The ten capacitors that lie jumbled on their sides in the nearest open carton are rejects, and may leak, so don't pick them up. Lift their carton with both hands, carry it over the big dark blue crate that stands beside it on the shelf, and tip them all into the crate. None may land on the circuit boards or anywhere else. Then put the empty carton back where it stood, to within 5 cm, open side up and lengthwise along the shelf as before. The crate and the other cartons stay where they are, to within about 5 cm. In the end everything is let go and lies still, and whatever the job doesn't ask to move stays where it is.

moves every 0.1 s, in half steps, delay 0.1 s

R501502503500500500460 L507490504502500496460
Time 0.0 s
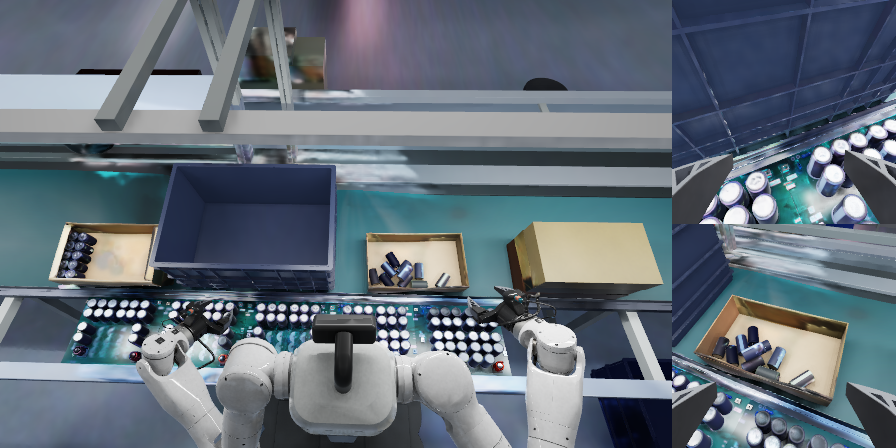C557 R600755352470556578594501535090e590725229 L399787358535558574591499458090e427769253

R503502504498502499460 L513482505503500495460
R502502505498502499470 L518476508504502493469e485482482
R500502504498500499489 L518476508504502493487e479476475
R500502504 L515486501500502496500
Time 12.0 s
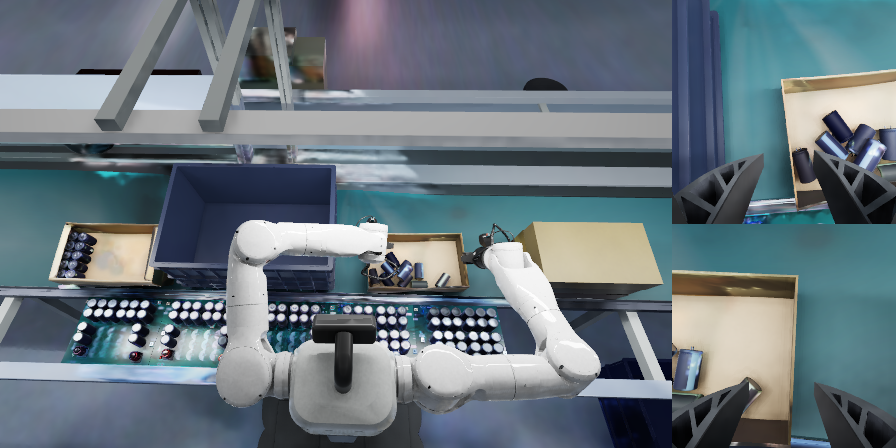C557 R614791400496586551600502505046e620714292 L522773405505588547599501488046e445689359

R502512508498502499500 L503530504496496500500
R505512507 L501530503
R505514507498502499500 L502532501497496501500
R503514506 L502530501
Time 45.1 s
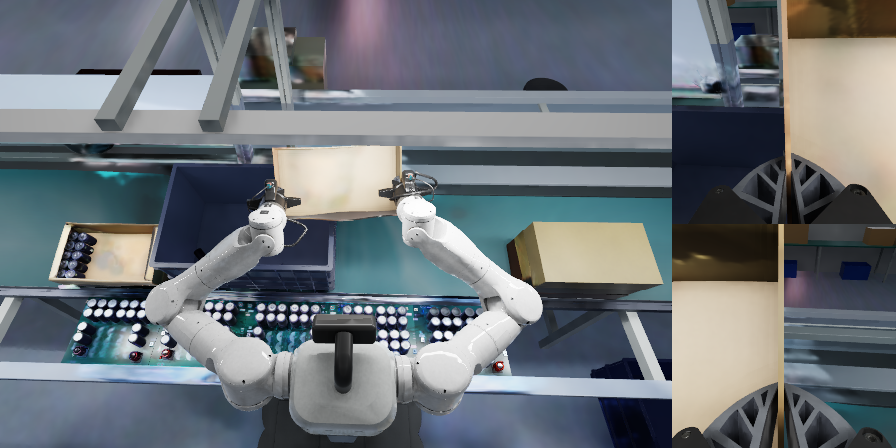C557 R544716431497540592600500503003e605722330 L452718426496547588600502503003e391721336

R530506496496502500498 L537508500494504499498e507468516
R530506496495502502498e517484482 L537508500494504499498e506460515
R517500498e511484488 L523500499
R520500497497502501498 L526500498496504500498
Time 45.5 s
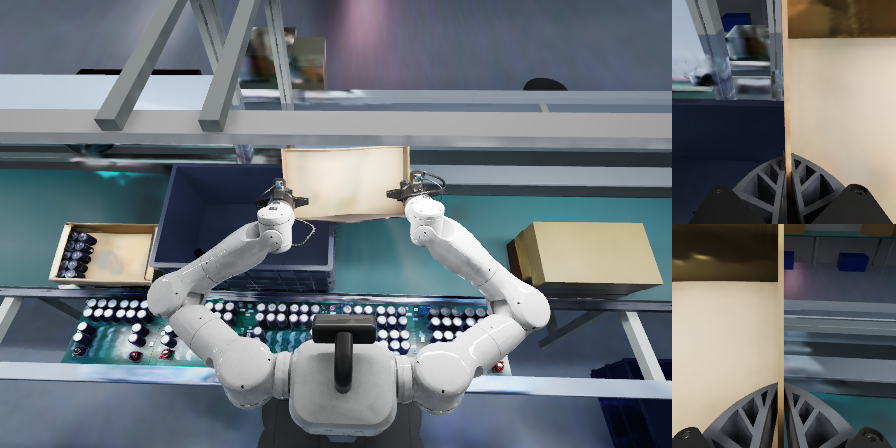C557 R549718430498543590600500502003e607720327 L456719426497550586600501502003e393718338

R523504495496502500498 L530504498496504500498e509474512
R531504494496502500498 L536506497496504500498e509466512
R529502493496502500498 L534502496496504500498
R529502493 L536502497496504500498
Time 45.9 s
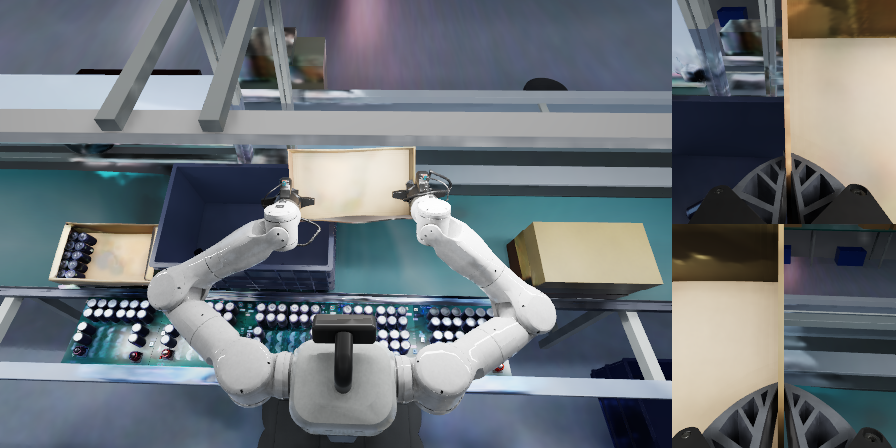C557 R554719429499546589600499501003e609719324 L461721426498553585600501501003e395713341

R530504496497502501498 L536504497496504500498
R531504494495502502498 L536506497494504499498e512466511
R531504494495502502498 L538508498494504499498e510458510
R518498496 L523498499
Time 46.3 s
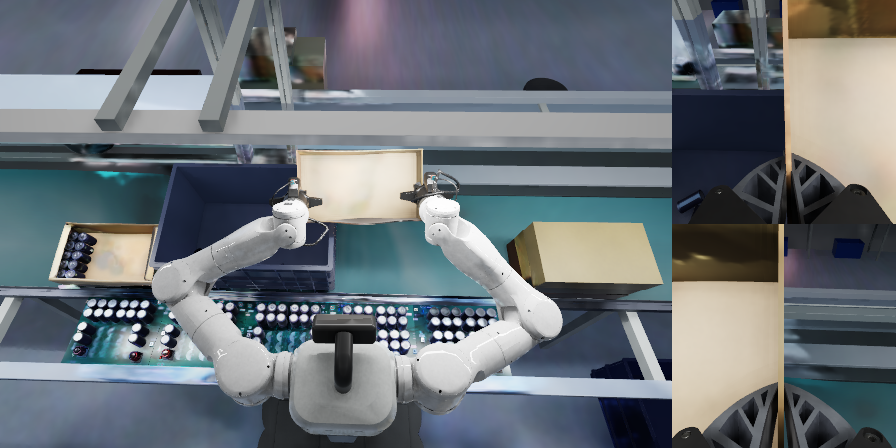C557 R561720428500549587600499500003e611718320 L468722426500557582600501500003e398710344

R518498496499502502498e509484484 L524498497
R524502493497502501498e512484479 L530504496497504501498
R530504491 L537506495496504500498e514462508
R530502491497502501498 L535506494496504500498e513454505
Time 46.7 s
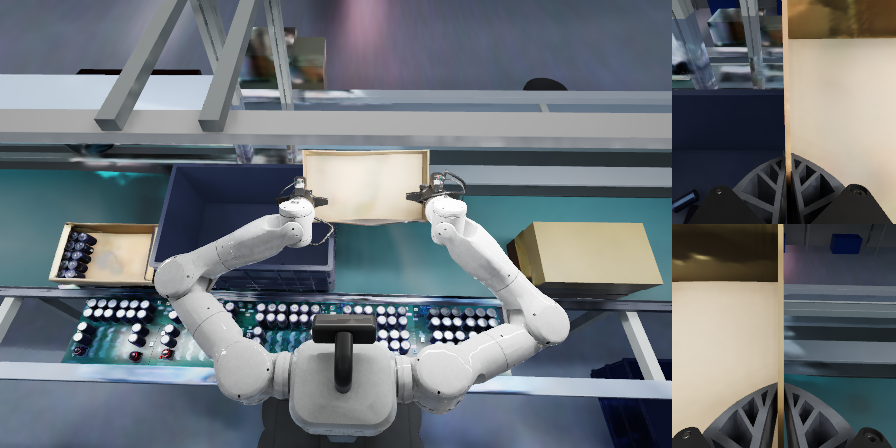C557 R565721426501551586600499499003e613716317 L472723426501558581600501499003e400706346

R527500492497502501498 L532498495
R529500493497502501498 L534498496497504501498
R529502493497502501498 L536504497496504500498
R530502491497502501498 L537504495496504500498e518462505
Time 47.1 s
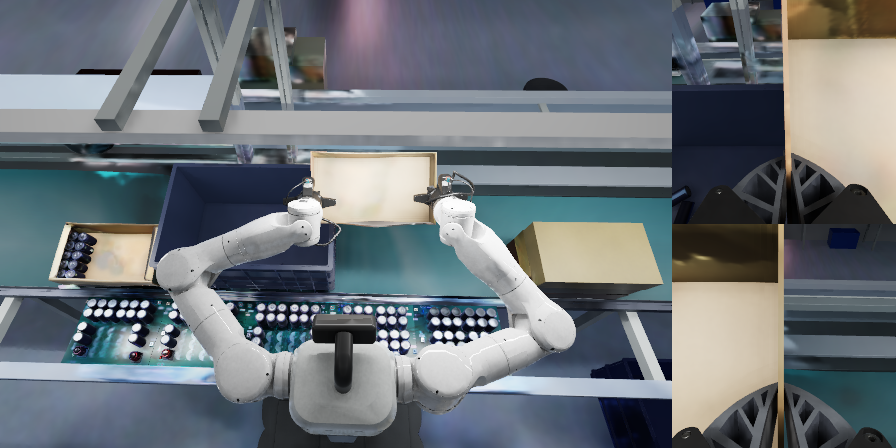C557 R570722425502552585600499498003e615716314 L477723425501559580600501497003e403701347

R519500494 L525504496e508454498
R516498495 L523496496
R523500492499502502498 L528500495500504500498
R528502490e508486477 L533504493
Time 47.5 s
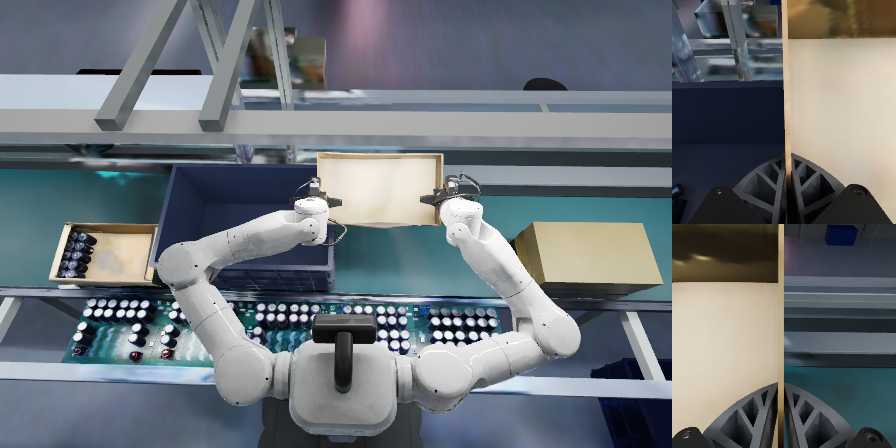C557 R574722424503554584600499497003e616715310 L482724425502561580600501496003e406695348

R528502490497502501498e509486475 L533506493496504500498e521464503
R529504489 L536506492e522456501
R528500490499502502498 L533498493
R528500490 L533502493499504502498
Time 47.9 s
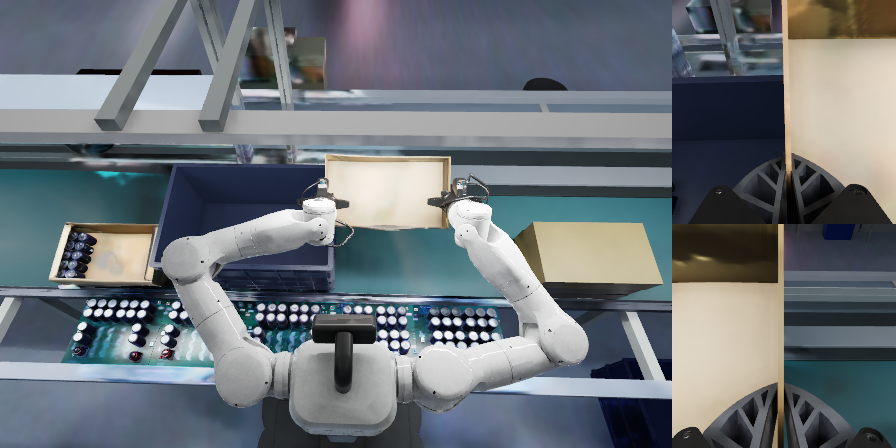C557 R580724422504555583600499495003e618713306 L487725424504562578600501495003e410690349

R528502490497502501498 L533504493
R517500494 L523504495e515468497
R516502495 L522508494498502499498e516464495
R519508494499502502498 L523506495497502501498
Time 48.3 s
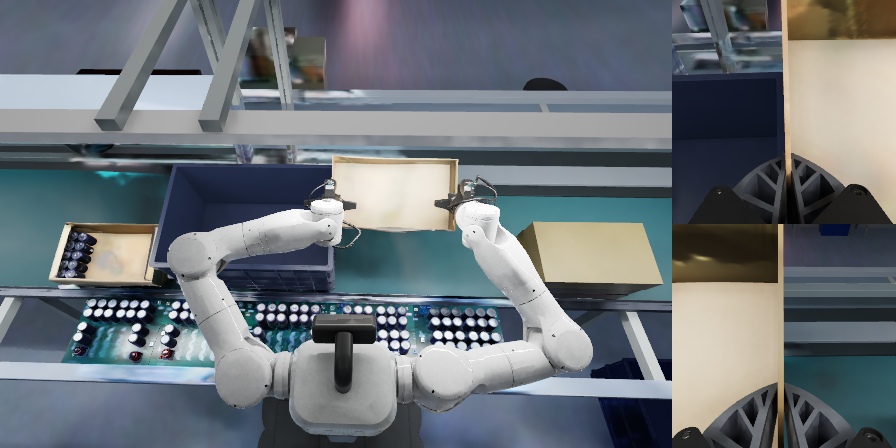C557 R585725420505557582600499494003e619713302 L492726423504563578600501494003e414687350

R525512491 L531512494
R525512491 L532514492496504500498
R525512491497502501498 L532516492e524478502
R525512491 L532516492e526472498
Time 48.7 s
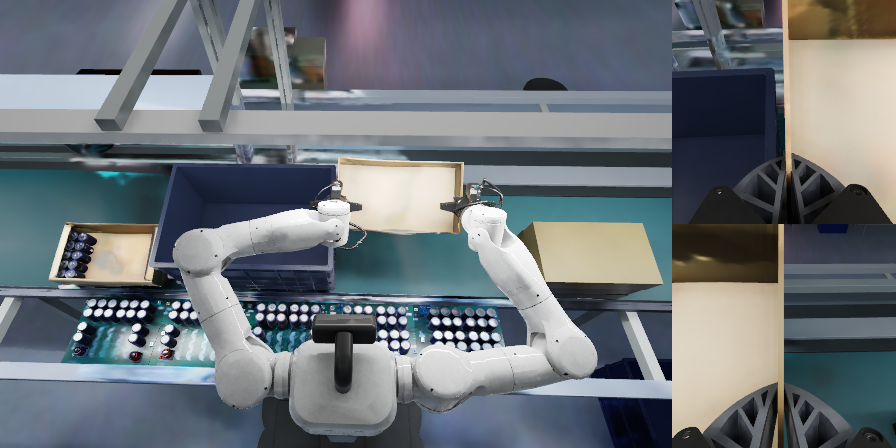C557 R589727418506558582600500493003e619713299 L497728423505564576600501493003e417684351

R524510493497502501498 L530512491497502501498
R525510491 L530512491
R523516492 L529518493497504501498
R520522493497500501498 L527524492495504502498e524488502
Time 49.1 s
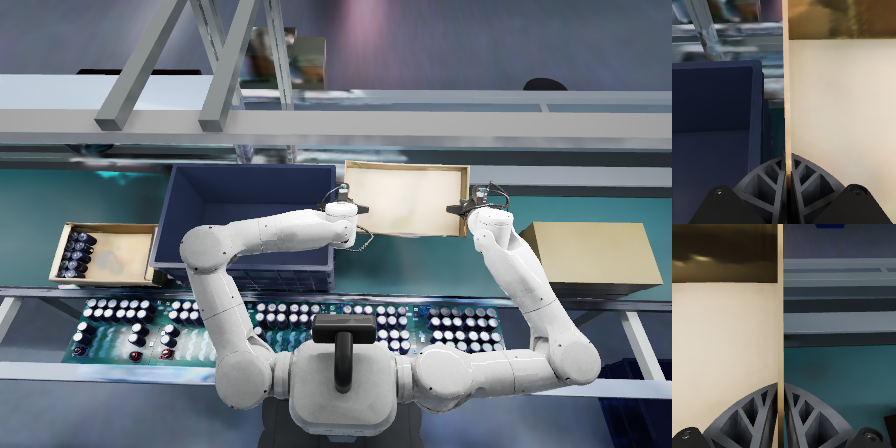C557 R594730417506559581600499493003e620712296 L502731422506565575600501492003e422681352

R519522494496502500498 L524526493e524484502
R519518494 L523520492
R519520494497500501498 L523522492497502501498
R519522494 L525524491496502500498
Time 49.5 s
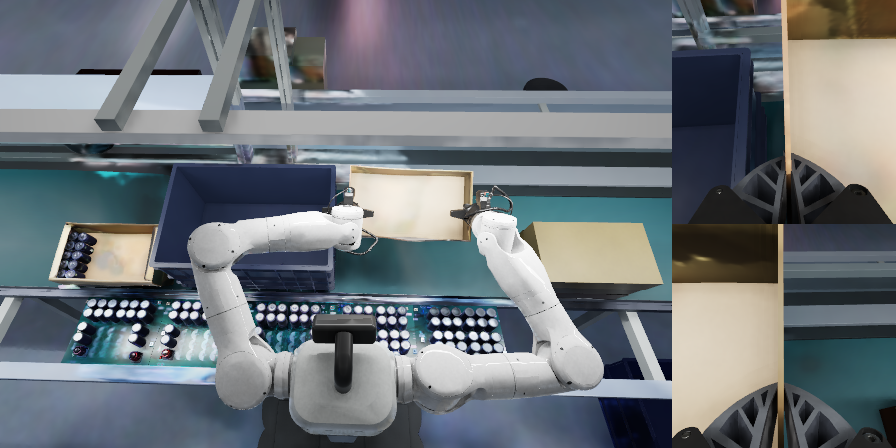C557 R598734416507561579600499492003e620712293 L505736421506567574600501491003e426680352

R519522494497502501498 L524526493496502500498
R519522494495502502498 L524526493496502500498e523496504
R512512495 L517516494e518490501
R510512499 L515514494497502501498
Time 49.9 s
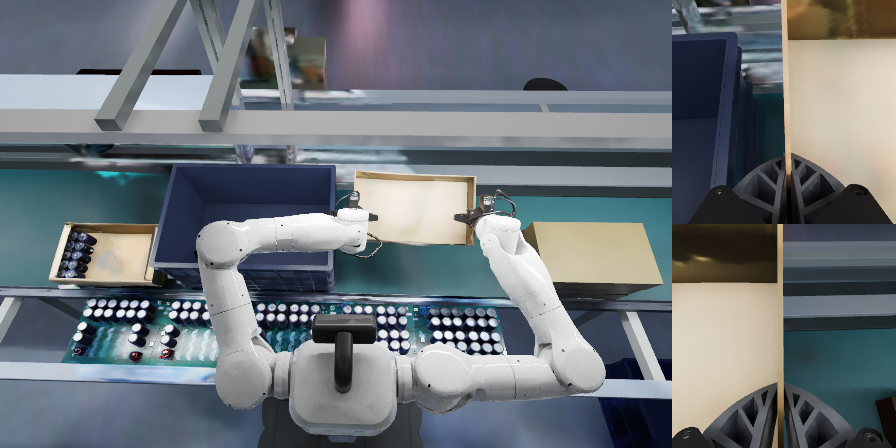C557 R601739414507563577600499492003e620712291 L509740420506569572600501491003e429681354

R510520499 L515520494
R513526498497500501498 L518528492496500500498
R514526496 L518530492494502499498
R514524496496500500498 L518530492
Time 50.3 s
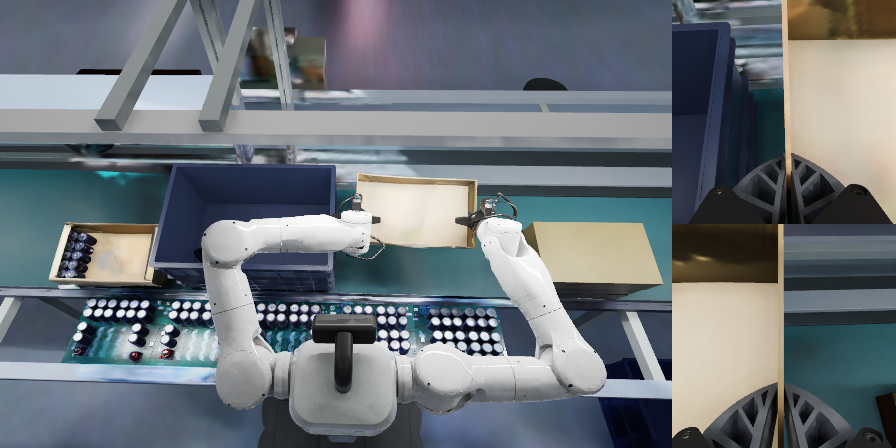C557 R603743414507564576600500492003e620712290 L511744420506570571600501491003e432681354

R514526496 L518530492496500500498
R513526498497500501498 L518530492495500502498
R513526498 L516530491
R507514499 L511520492
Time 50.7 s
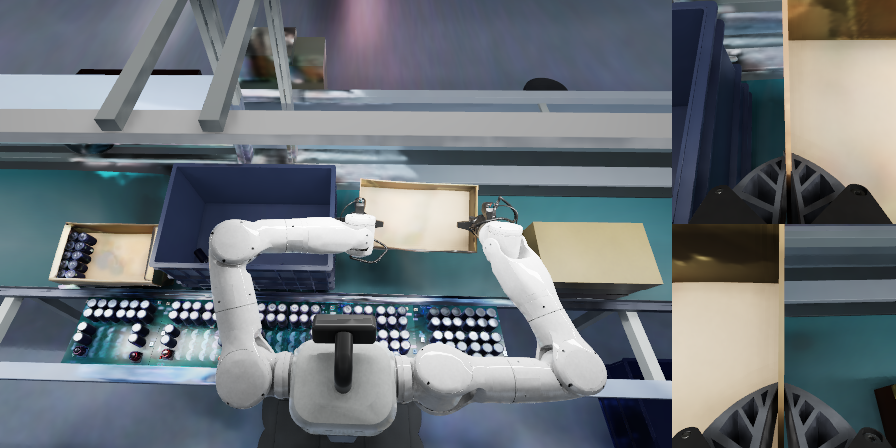C557 R606749413506566575600499492003e620712289 L513750419505572569600501491003e434683356

R505514498497500501498 L510520494496502500498
R507520499 L512526495
R507526499497500501498 L513532493496500500498
R507526499497500501498 L513532493
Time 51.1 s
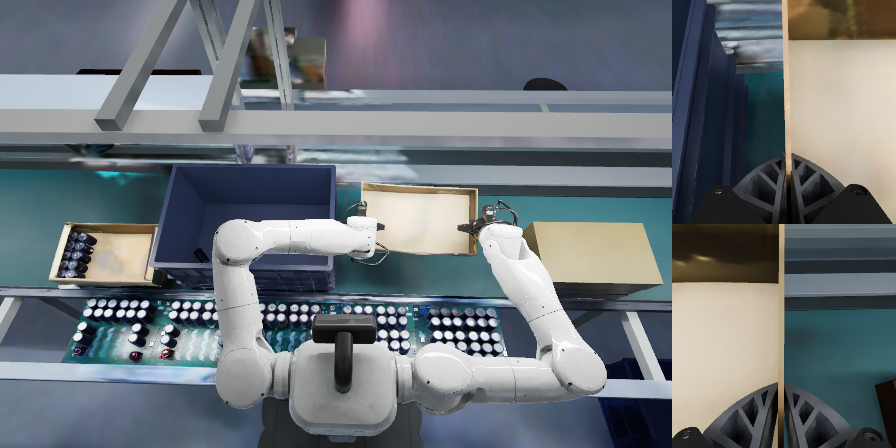C557 R607753413506568573600499492003e620712289 L514754418505574568600501491003e436685357

R509526500497500501498 L513530493496500500498
R507526499497500501498 L511532492
R507526499497500501498 L511532492496502500498
R507526499496500500498 L511530492495502502498
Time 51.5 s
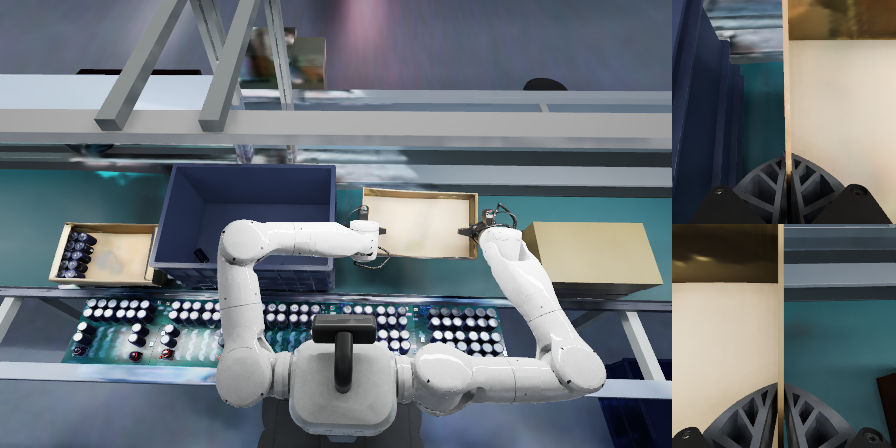C557 R609759412506569572600499492003e620712290 L516760417505575566600501492003e438687358

R505516503 L509520496
R504516502 L507522495496500500498
R504522500497500501498 L508528493
R506528501 L509532491496500500498
